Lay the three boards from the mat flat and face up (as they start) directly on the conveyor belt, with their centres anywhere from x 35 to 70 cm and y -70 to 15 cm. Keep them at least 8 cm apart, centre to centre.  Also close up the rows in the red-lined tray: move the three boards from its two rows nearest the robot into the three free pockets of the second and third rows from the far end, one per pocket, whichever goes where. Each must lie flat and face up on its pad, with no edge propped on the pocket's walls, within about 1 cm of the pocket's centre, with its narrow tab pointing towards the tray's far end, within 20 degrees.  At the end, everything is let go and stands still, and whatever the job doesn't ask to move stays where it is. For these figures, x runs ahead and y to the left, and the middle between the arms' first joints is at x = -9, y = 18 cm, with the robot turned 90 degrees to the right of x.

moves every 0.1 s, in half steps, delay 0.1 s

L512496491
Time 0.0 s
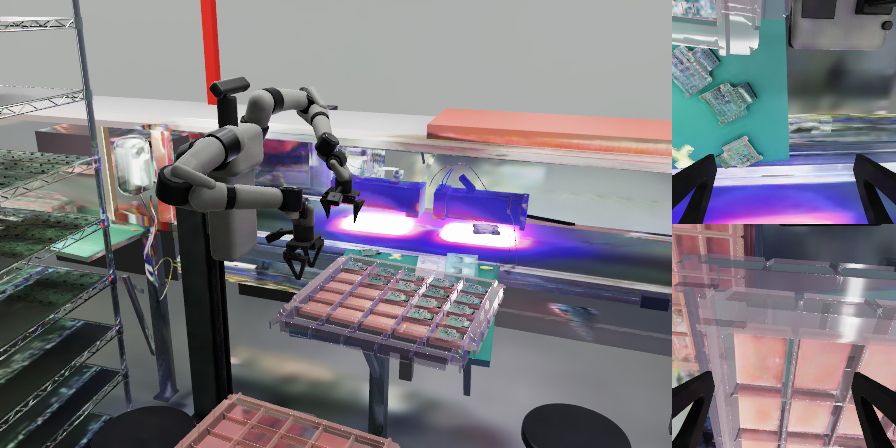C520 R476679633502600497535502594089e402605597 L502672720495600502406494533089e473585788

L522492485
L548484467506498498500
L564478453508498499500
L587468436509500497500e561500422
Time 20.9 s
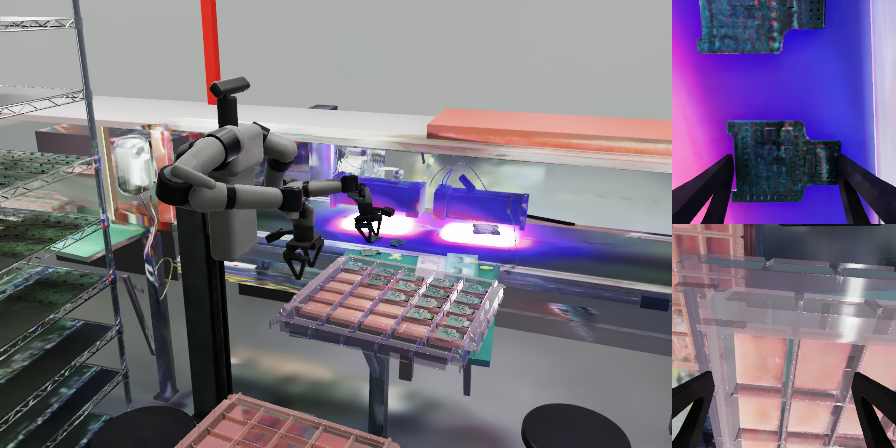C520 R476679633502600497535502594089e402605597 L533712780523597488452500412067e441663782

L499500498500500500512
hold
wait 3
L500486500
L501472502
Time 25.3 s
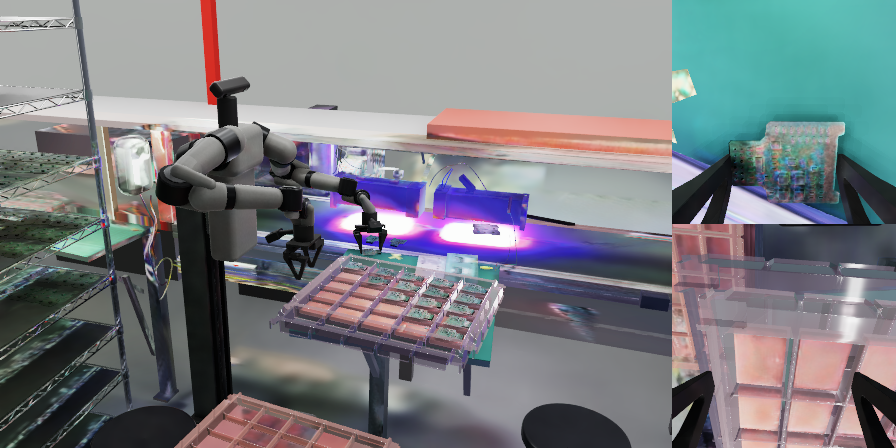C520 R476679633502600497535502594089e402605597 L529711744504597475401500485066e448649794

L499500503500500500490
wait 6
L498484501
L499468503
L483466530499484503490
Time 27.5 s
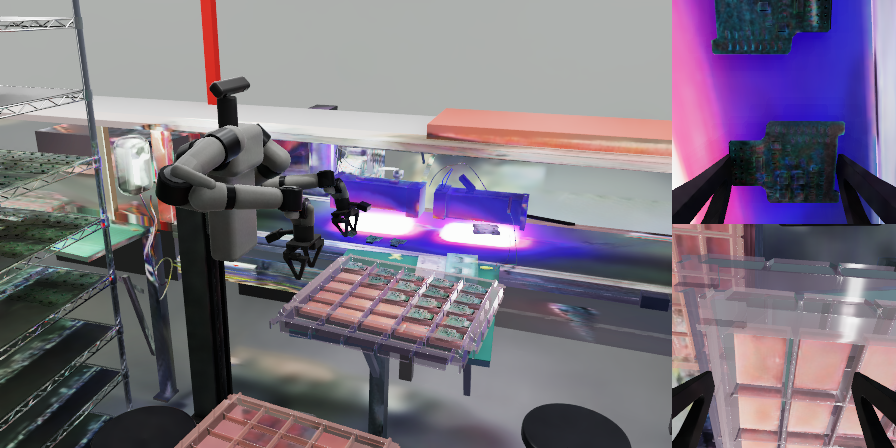C520 R476679633502600497535502594089e402605597 L512711789523597487452500412066e418661785

L500506500
hold
hold
hold
L501502502500500500516
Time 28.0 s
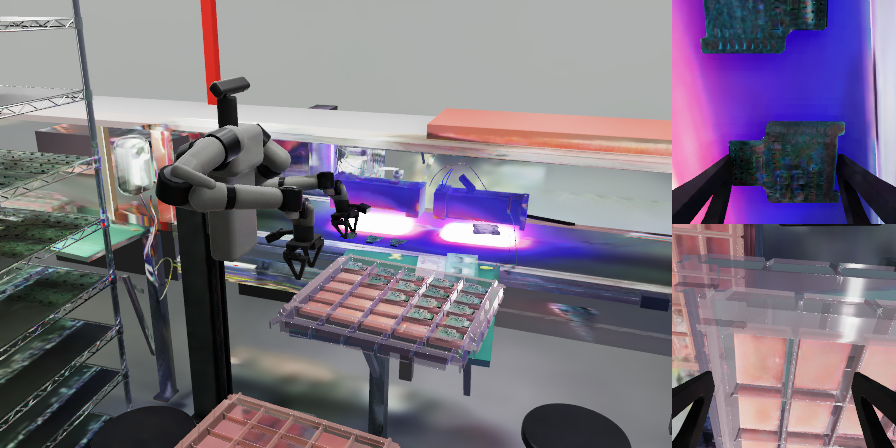C520 R476679633502600497535502594089e402605597 L511712789523597488452500412066e418661785

L502502499500500500516
L500502500500500500512
hold
hold
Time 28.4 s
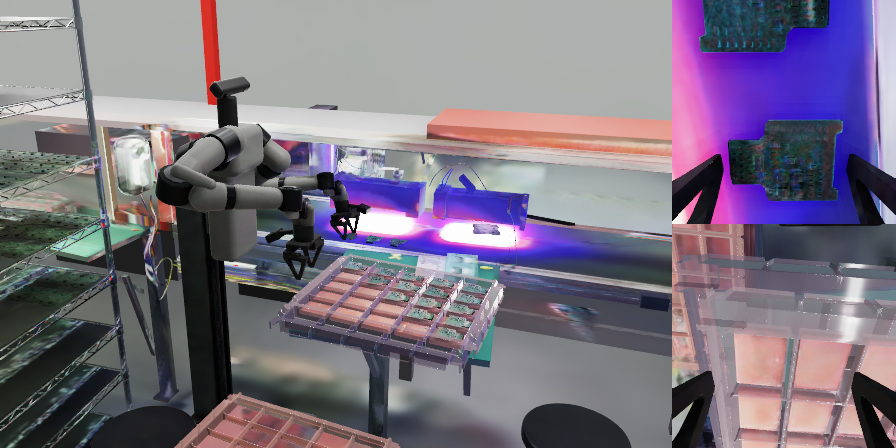C520 R476679633502600497535502594089e402605597 L511712789523597487452500412080e418661785

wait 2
L502482499
L502464499
L520448486
L539446468
L546458464
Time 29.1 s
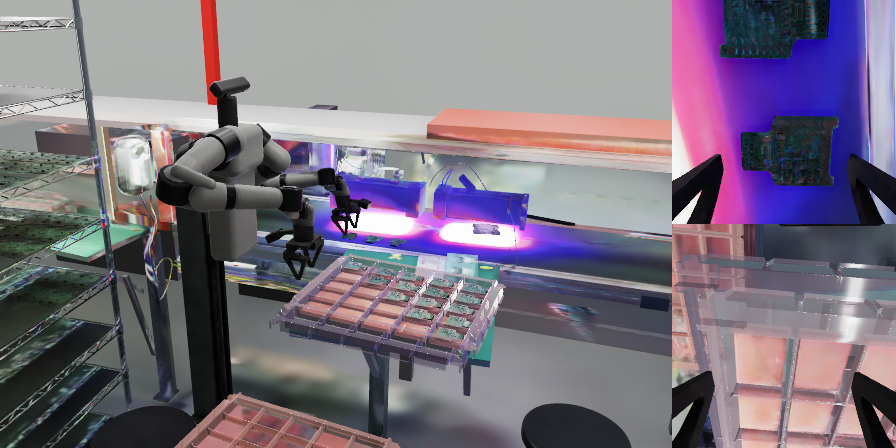C520 R476679633502600497535502594089e402605597 L513706788523597488454500411080e421659787

L543470467
L521488482
L510492492
hold
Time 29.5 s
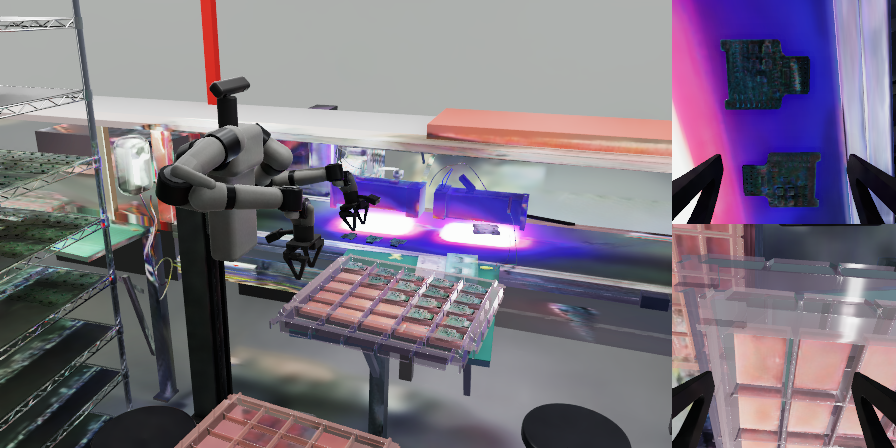C520 R476679633502600497535502594089e402606597 L520702783523596488452500412080e429657790

hold
R515502507499500498460
R531502514498500494460
R565504527495500487468
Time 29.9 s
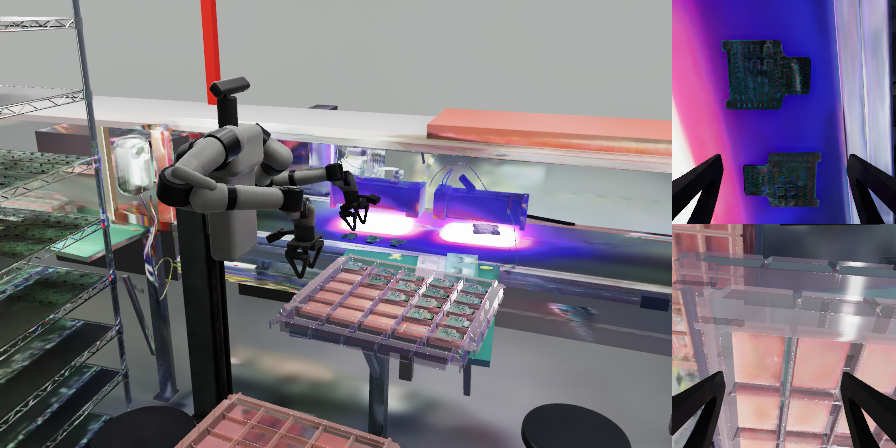C520 R478679633503600497535502594065e403608597 L520701783523596488452501412080e429657790

R590506537492500479489
R612506555491498469500e565568519
R621508562491496463500e568568528
R630502563491496459500
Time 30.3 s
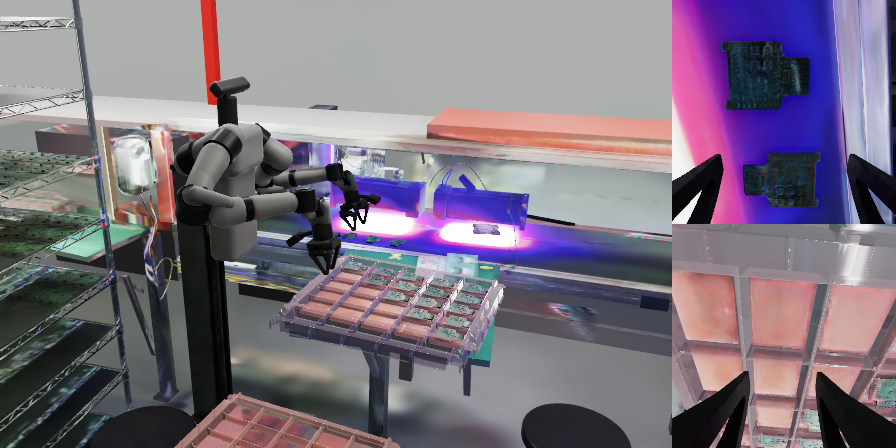C520 R499682642522597488535503594042e415623601 L520701783523596488452500412080e429657790

R634498561491498459500
R622510570493498464500
R620514571494498466500
R599524559497496475500e559546557
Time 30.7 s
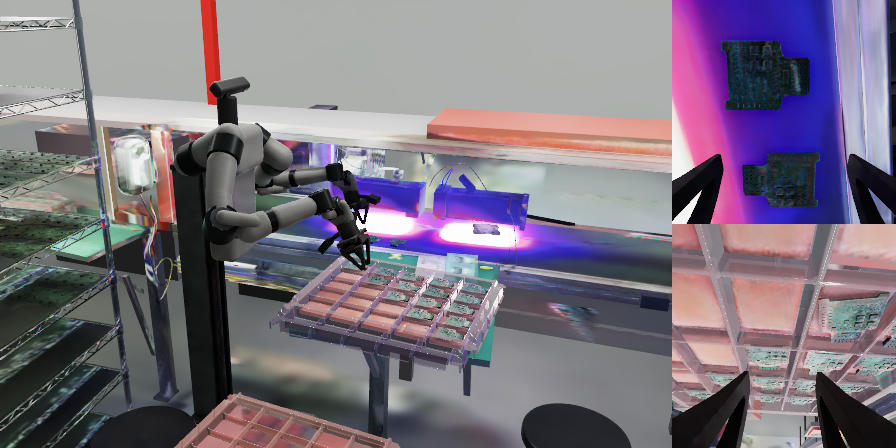C520 R522682651546587481535503594042e426636609 L520701783523597488452500412080e429657790

R576536549500496483500e548532548
R541542523499498492500
R518538513
R501534508
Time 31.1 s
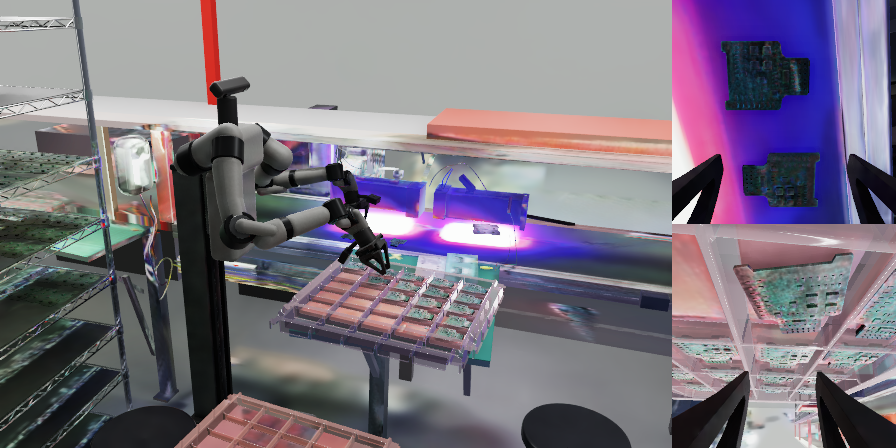C520 R535689657554581480534501594042e434642617 L520701783523597488452500412080e429657790

R498528507
R501512504
R502504506
R502502506
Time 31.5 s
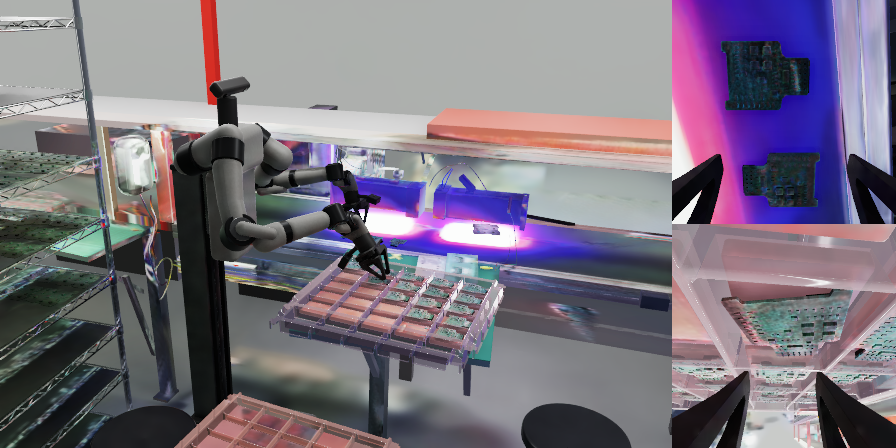C520 R535693658554582480534500594042e434644619 L520701783523597488452500412080e429657790

R501502504
R500502504
R500502504
hold
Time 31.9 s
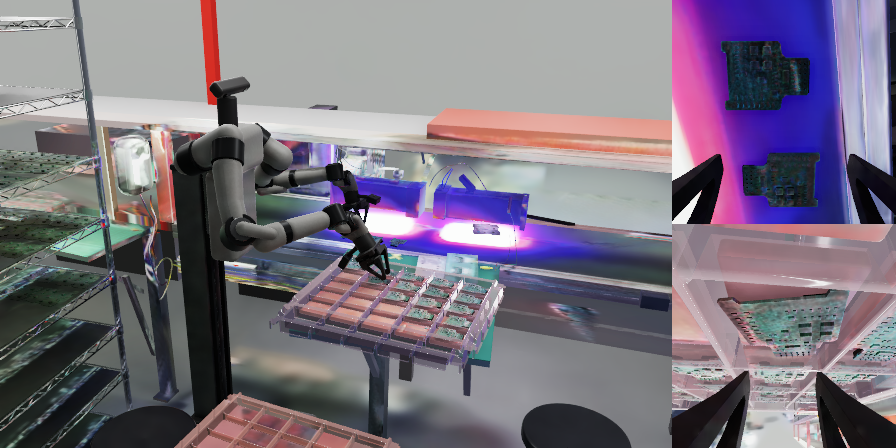C520 R535694658554582481534500594042e434644619 L520701783523597488452500412080e429657790

hold
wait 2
R501514502500498500500
R500528506500494500500
R498530505
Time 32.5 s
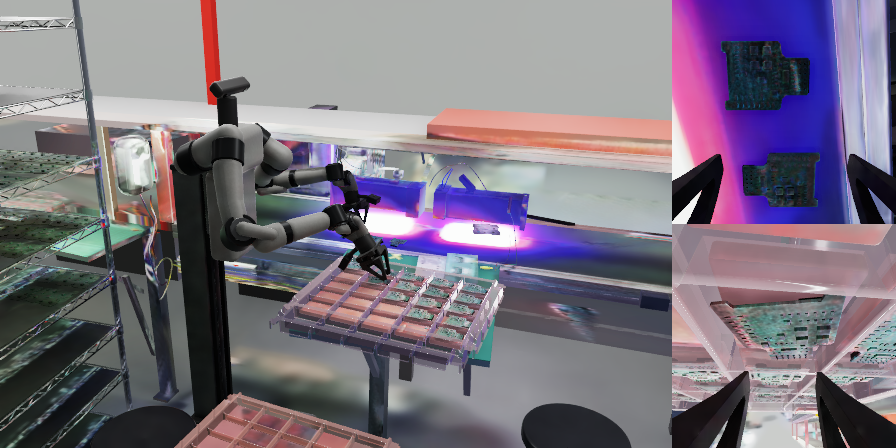C520 R536695659555581481532500595042e434645619 L520701783523597488452500412080e429657790

R498524501
R502510499
R498506501
R496506501
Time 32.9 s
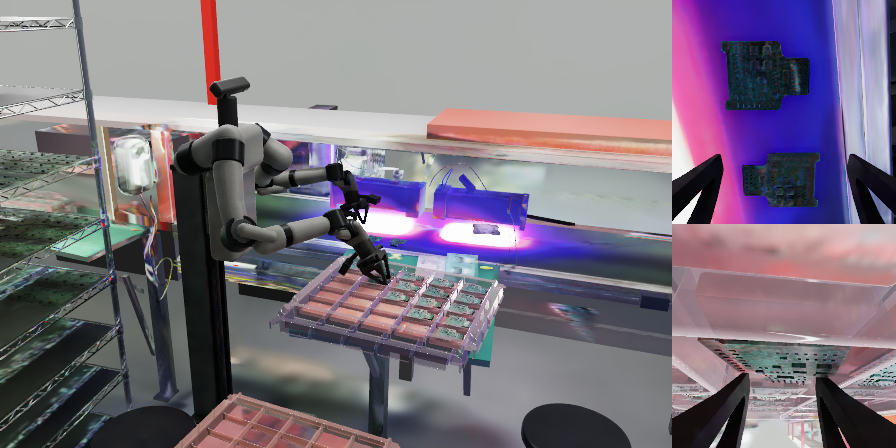C520 R536698659556581482531500595043e434646620 L520701783523597488452500412080e429657790

R496506501
R496506501
R496506501
R496506501
R496504501
R496504501
R498504501
R497504499
R498504501
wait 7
R498502501500500500477
R497502499500500500477
R498502501500500500488
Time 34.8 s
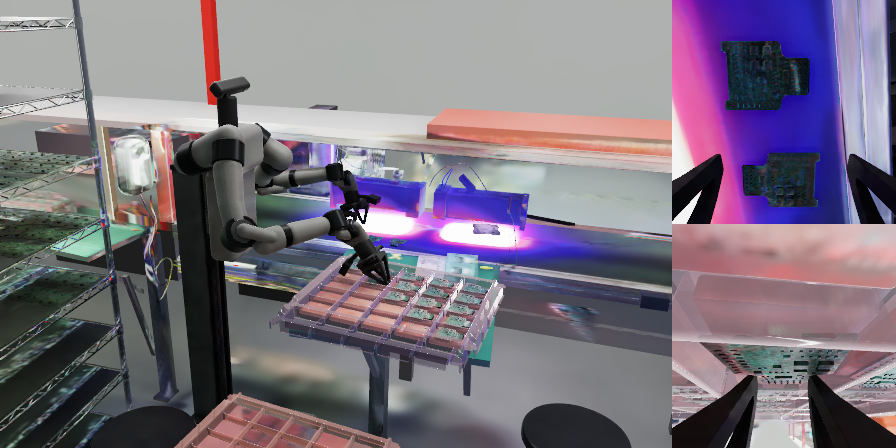C520 R536699659556581482531500595029e434646620 L520701783523597488452500412080e429657790

R500500500500500500492
R500498500500500500492
R500500500500500500492
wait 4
R497490499
R497482497
R497462492
R506442487
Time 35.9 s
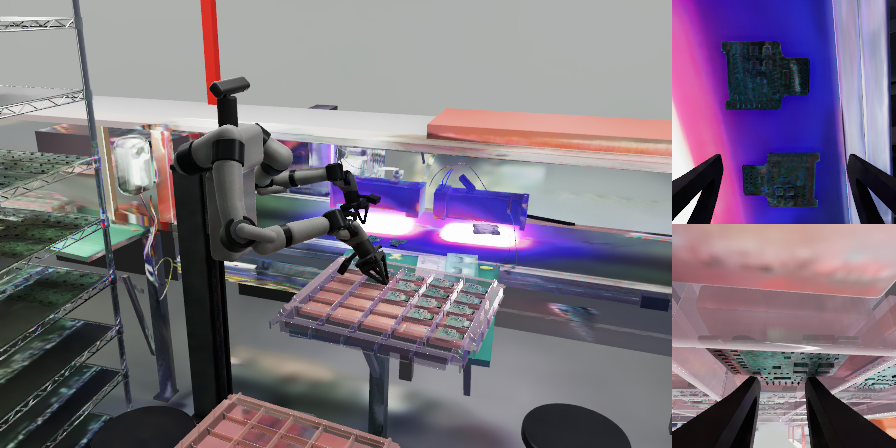C520 R534699660554582483531499595029e434645619 L520701783523597488452500412080e429657790

R522434451
R534434419496504495490
R540454378496508495490
R541474363497508497490
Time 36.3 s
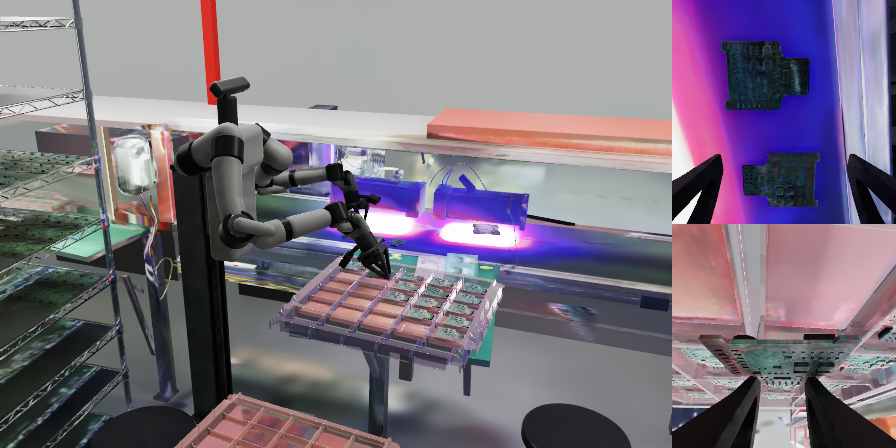C520 R538690648554582483532499595029e434640615 L520701783523597488452500412080e429657790

R539484353497510497490
R543478356496510495490
R545474357496508495490
R545472357496508495490
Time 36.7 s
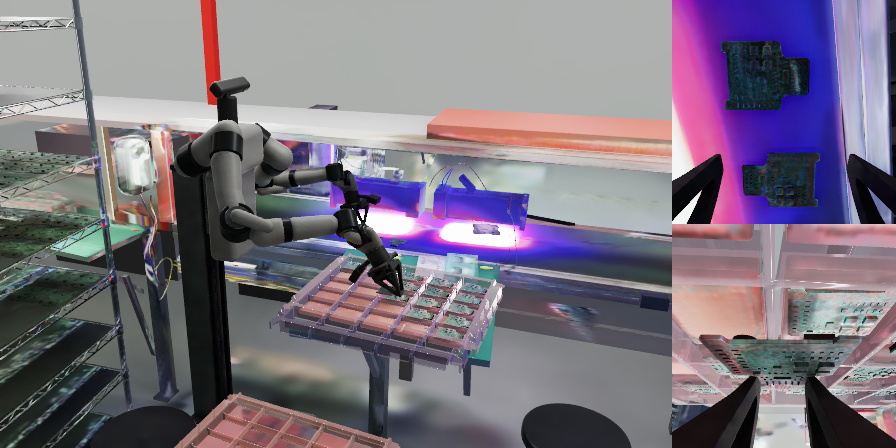C520 R543692622552583479538499593029e435634612 L520701783523597488452500412080e429657790

R548468369496506495490
R552468381498504494490
R545476409498502494490
R537482439498502494490
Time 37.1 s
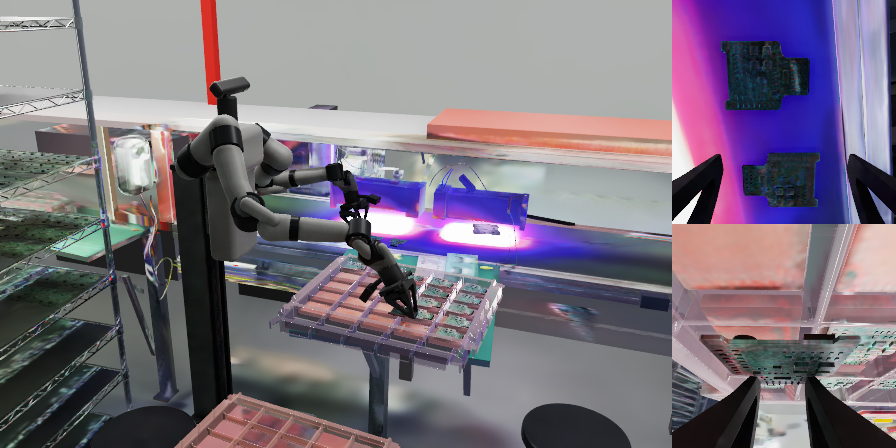C520 R549693592550583475543501590029e444628615 L520701783523597488452500412080e429657790

R531496480500498494490
R527502498499498492490
R520494501500500494490
R513486500e508484504
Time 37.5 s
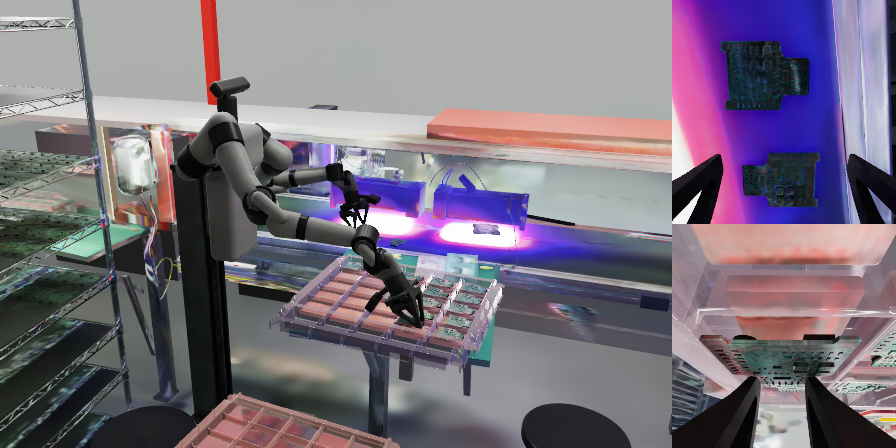C520 R551696590551583475542501591029e449625618 L520701783523597488452500412080e429657790

R514478497e504482499
R515474499
R514474497
R512476493
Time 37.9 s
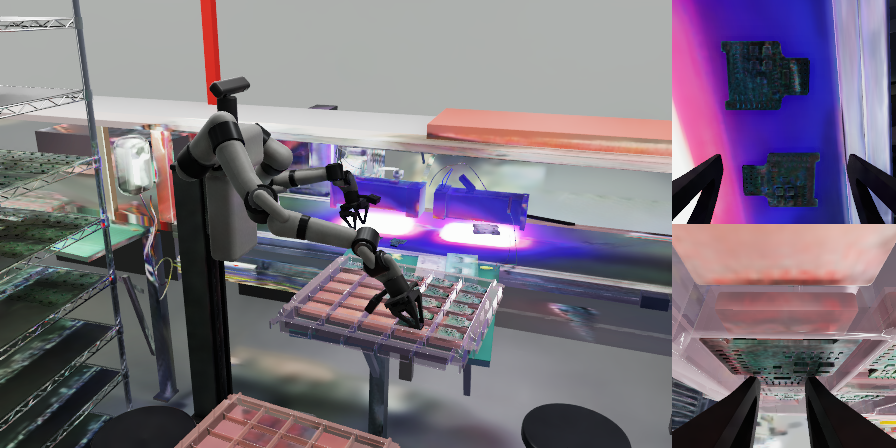C520 R551697590551583476543501590029e450625619 L520701783523597488452500412080e429657790

R511480494
R508486497
R502494499
hold
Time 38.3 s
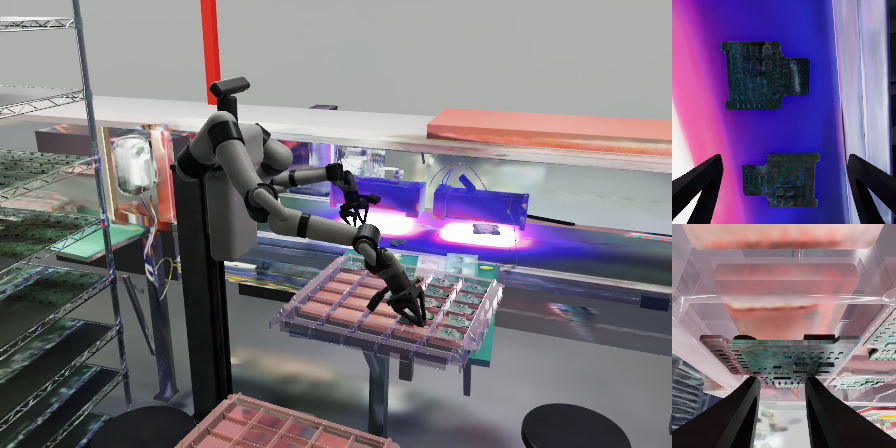C520 R553694590552582475543500590029e450624619 L520701783523597488452500412080e429657790

hold
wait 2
R500512500
R498524501
R499528503
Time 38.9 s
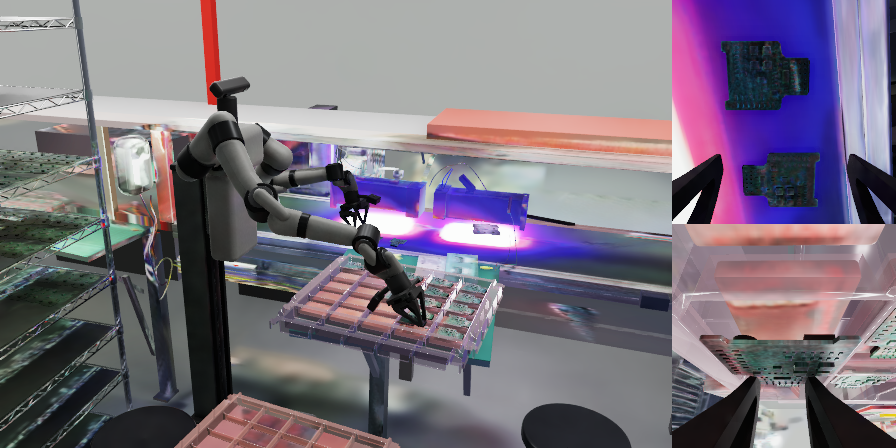C520 R552695589552582475543500590029e451624619 L520701783523597488452500412080e429657790

R503526508
R503518508e512492510
R503508508e507490506
R502498506
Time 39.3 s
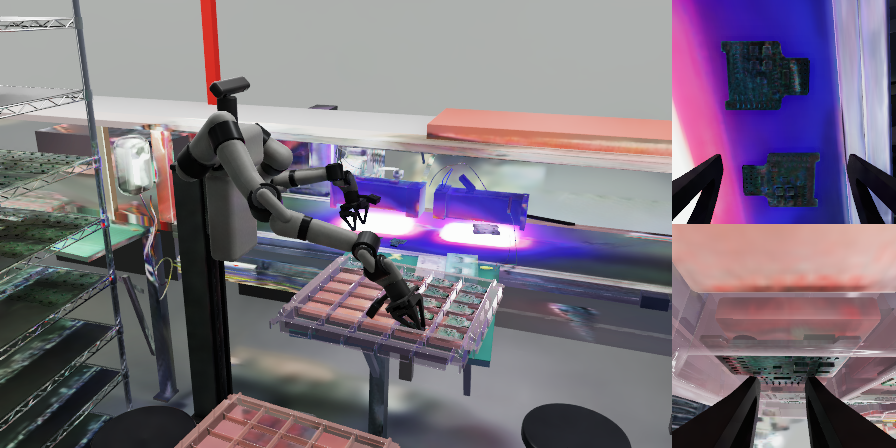C520 R552698589552582474543501590029e452624621 L520701783523597488452500412080e429657790

R503502508
R501504504
hold
R501500504
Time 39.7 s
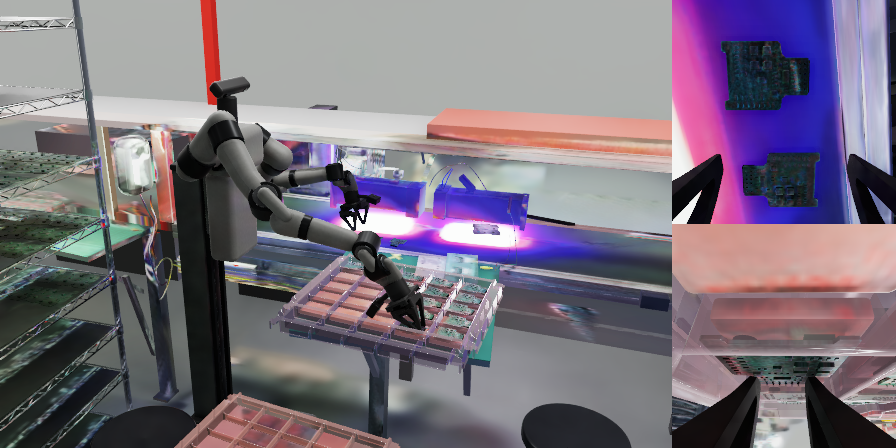C520 R552699589552582475543500590029e452624621 L520701783523597488452500412080e429657790

hold
hold
hold
hold
R500500500498502501515
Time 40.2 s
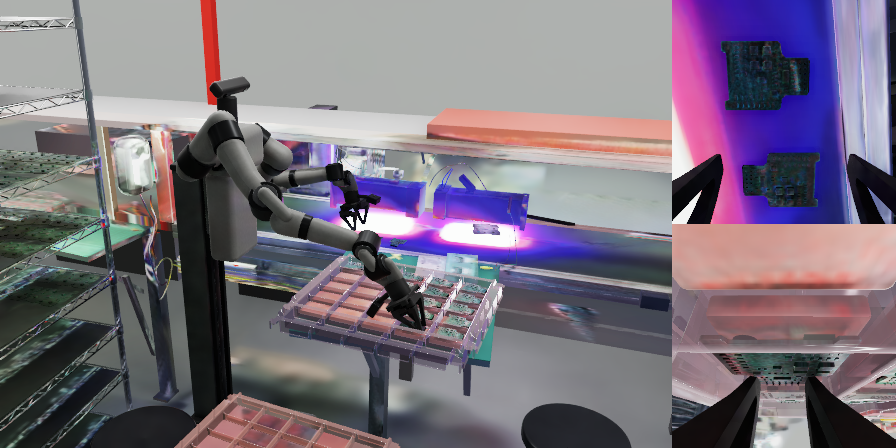C520 R553699589552582475543500590029e452624621 L520701783523597488452500412080e429657790

R500500500500502500515
R500500500500500500511
hold
hold
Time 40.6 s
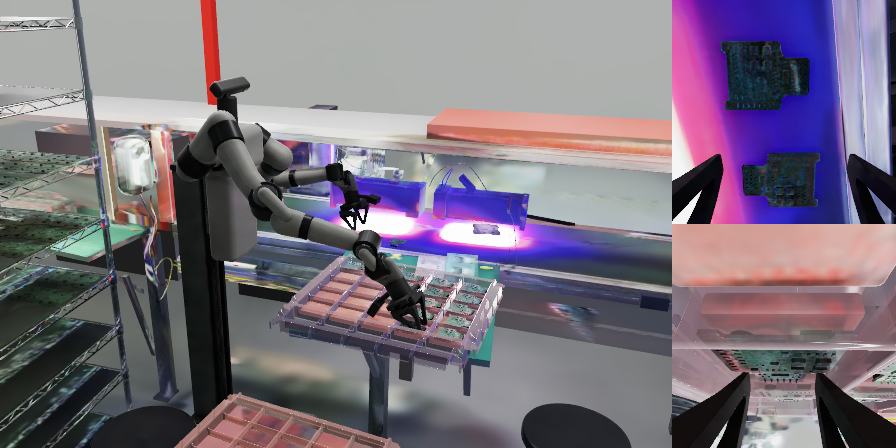C520 R553698590552582475543500590042e452623621 L520701783523597488452500412080e429657790

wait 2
R499486498
R500470500
R495454510
R495440521499502503500
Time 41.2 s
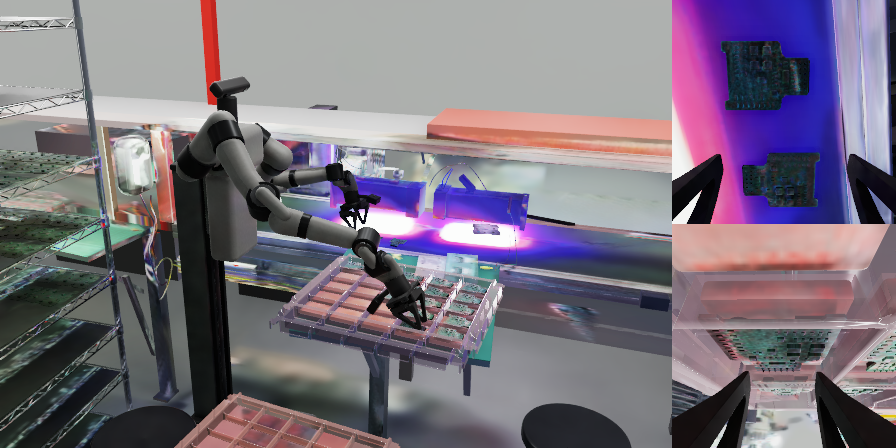C520 R553695591552582476543499590042e450623619 L520701783523597488452500412080e429657790

R491454557500502506500
R485476587502502510500
R481496616505500513500
R477510623506500515500
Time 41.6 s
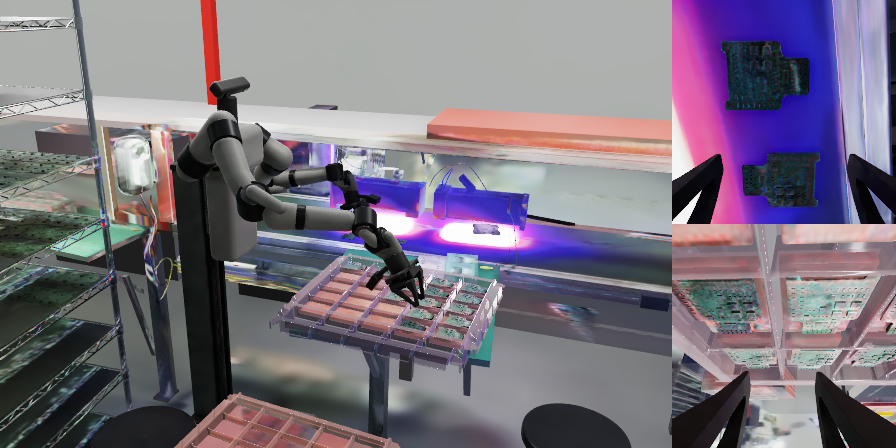C520 R552686609548585477544499590042e445622615 L520701783523597488452500412080e429657790

R476512620504502516500
R481506622506502515500
R487502633507500514500
R489500636509500512500
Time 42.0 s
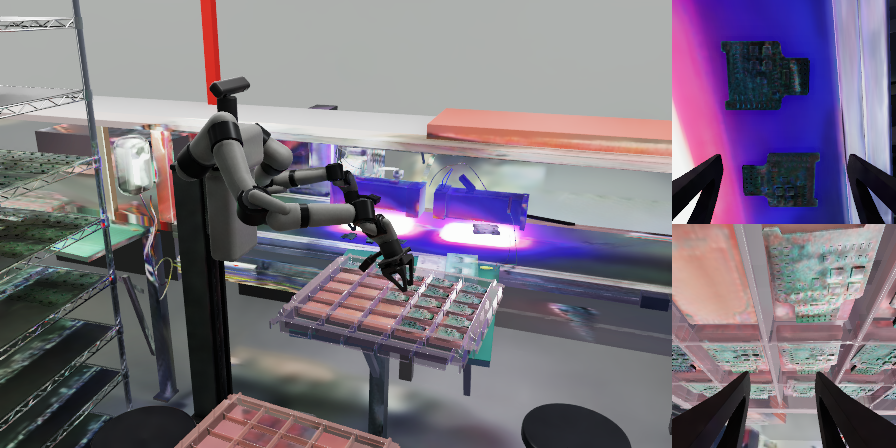C520 R547688629539590479546501589042e446625616 L520701783523597488452500412080e429657790

R487500637509500512500
R482502637507500514500
R487502631506500511500
R487500626505498509500
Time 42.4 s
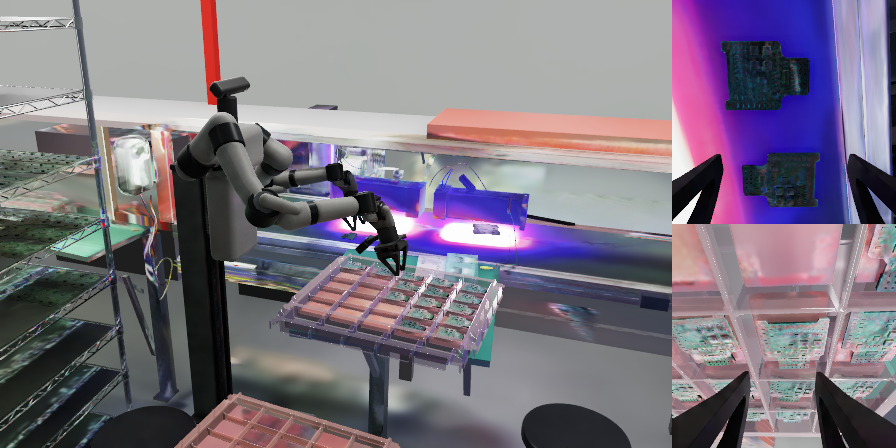C520 R544688655531594483547501588042e451629623 L520701783523597488452500412080e429657790

R488506594504498505500
R492512569
R496524529e512496515
R497530510e508492510
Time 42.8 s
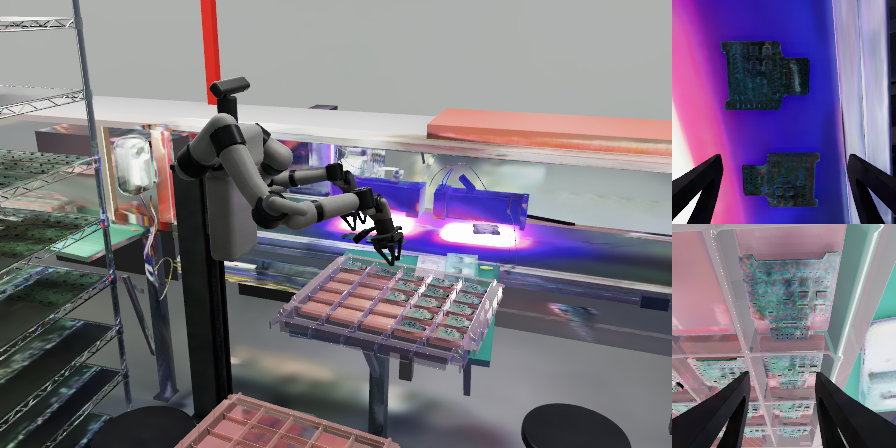C520 R542690673529595486546499589042e454632629 L520701783523597488452500412080e429657790

R504522499
R508512497
R505504502
R502500506
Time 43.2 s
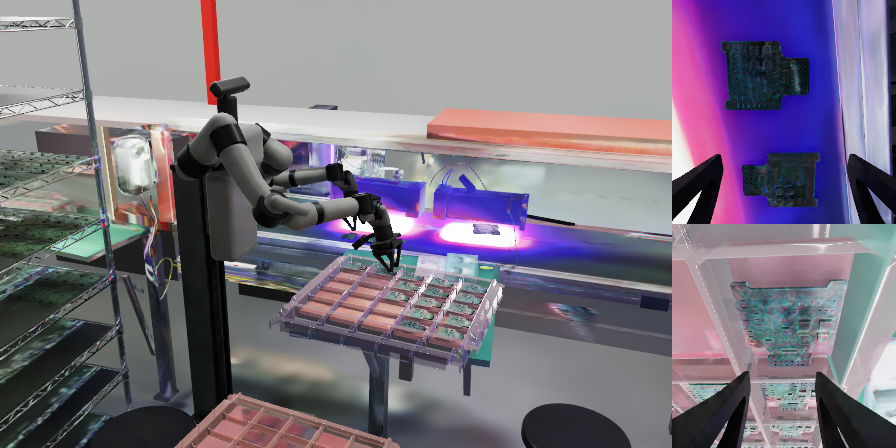C520 R542694673528595485546500589042e455632630 L520701783523597488452500412080e429657790

R501500504
R501500504
R501500504
R501500504
R501500504
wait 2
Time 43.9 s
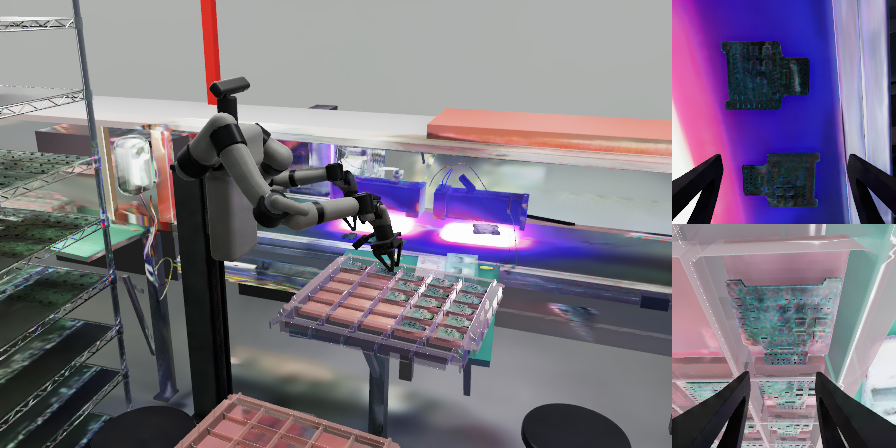C520 R543694673529595485546500589042e455632630 L520701783523597488452500412080e429657790

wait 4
R497508503501496502500
R494516507501494502500
R493520505501494502500
R497518503
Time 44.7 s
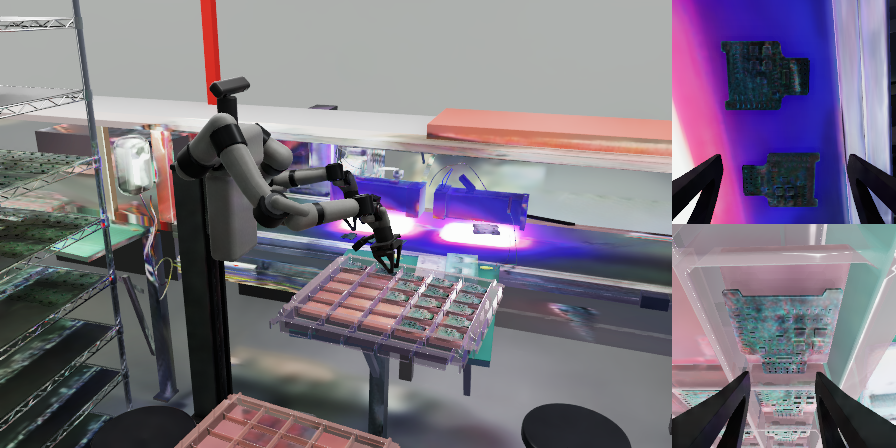C520 R542697674528595487543500590042e455632631 L520701783523597488452500412080e429657790

R502514499
R503514501
R501508502
hold
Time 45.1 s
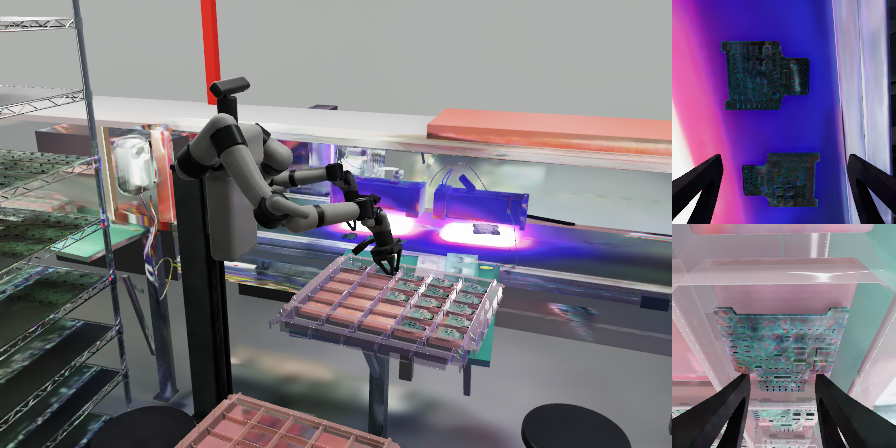C520 R542699674528595487543500590042e455633632 L520701783523597488452500412080e429657790

hold
hold
R498500501500498500478
R498500501498498501478
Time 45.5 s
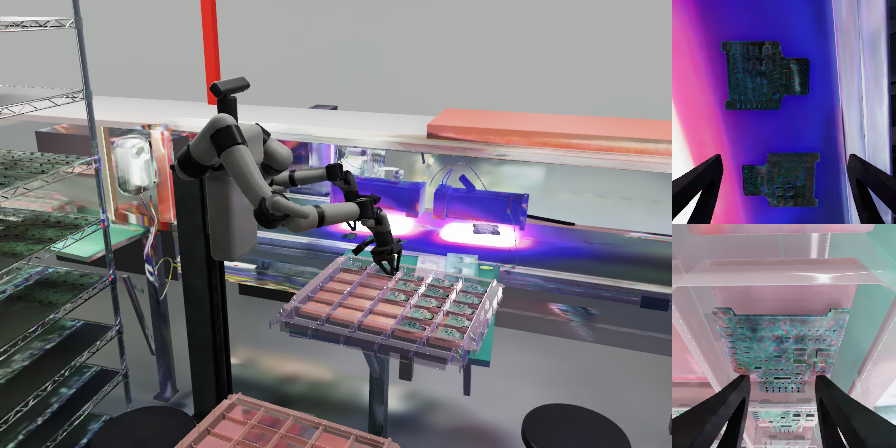C520 R542699674528595487543500590037e455633632 L520701783523597488452500412080e429657790

R499502498498500501489
R499500498498500501492
R499500498500500500492
R499500498500500500492
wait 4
R501492502
R501484502
R500466500
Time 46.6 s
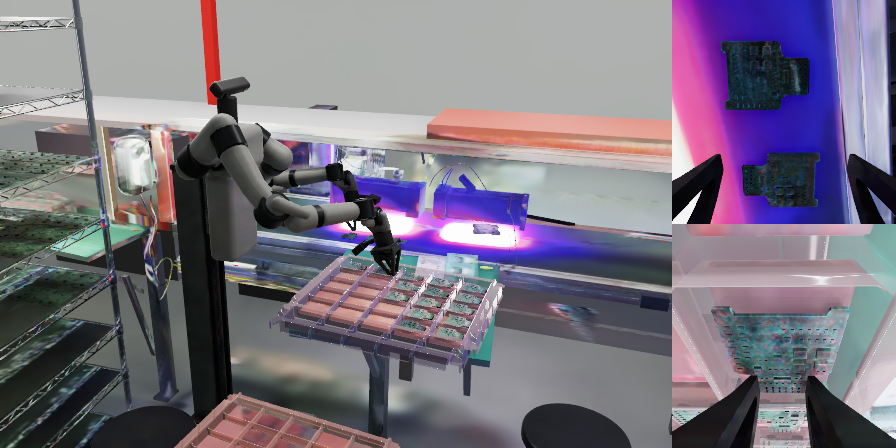C520 R542699674528595487543500590029e455633632 L520701783523597488452500412080e429657790

R501452497
R501448468
R499448439
R493468394
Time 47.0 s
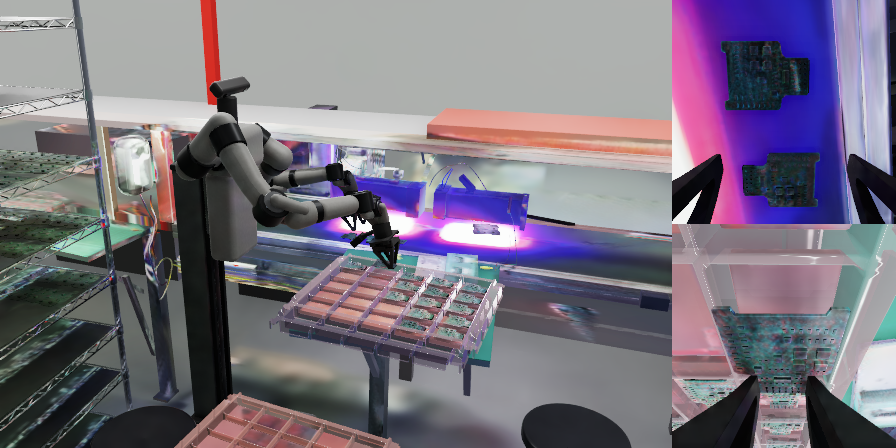C520 R541692673528595488541499591029e454630628 L520701783523597488452500412080e429657790

R489484372
R486494364
R484492365
R485490367
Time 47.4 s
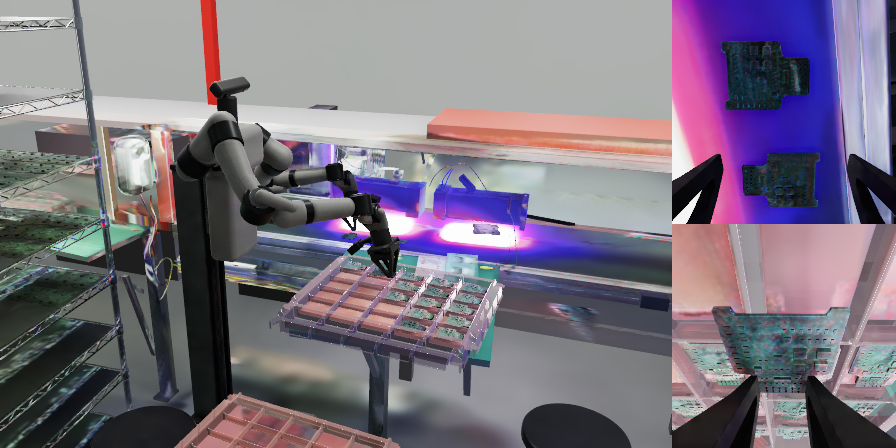C520 R537690646528595487541501591029e446624617 L520701783523597488452500412080e429657790

R487490366
R487492362
R487492362
R489492372
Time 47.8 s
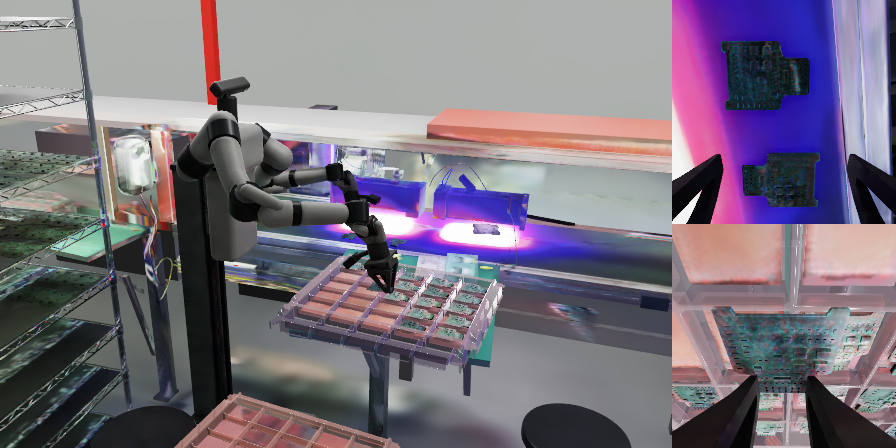C520 R534690623527595488541500591029e441620611 L520701783523597488452500412080e429657790

R490492380
R493500413
R497508439
R501520474
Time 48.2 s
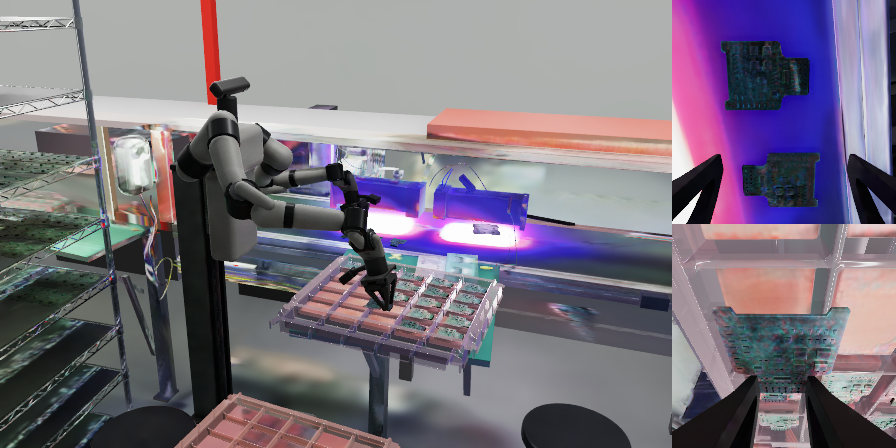C520 R531691601527595486542501591029e439618609 L520701783523597488452500412080e429657790

R505526496
R506518511
R507504506
R509494501
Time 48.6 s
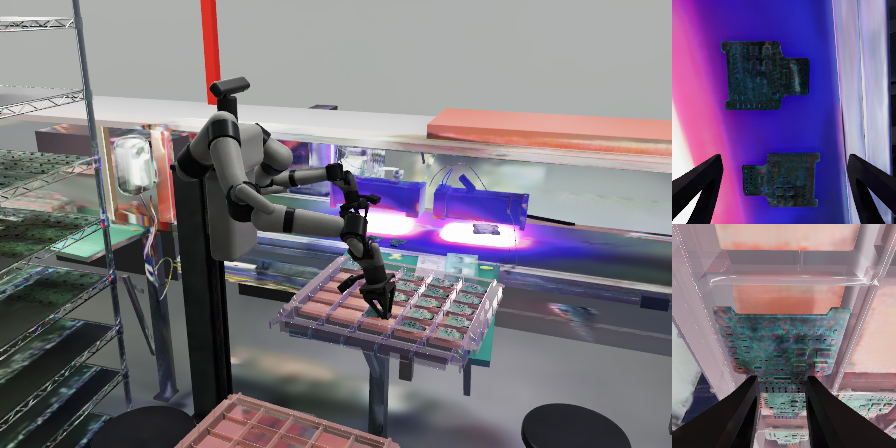C520 R531695600527595486542501591029e440620610 L520701783523597488452500412080e429657790

R510492498
R506494500
R506494500
R504496499
